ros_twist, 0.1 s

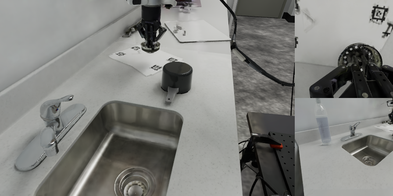R 625 -363 88, 1 -5 -100, -94 33 -2, 13. Camera 452 448 406, 18 -80 -58, -97 -23 0

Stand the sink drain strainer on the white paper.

twist: {linear: {x: -0.005, y: -0.005, z: -0.119}, angular: {x: 0.00, y: 0.00, z: 0.00}}
gripper: {position: 0.000}
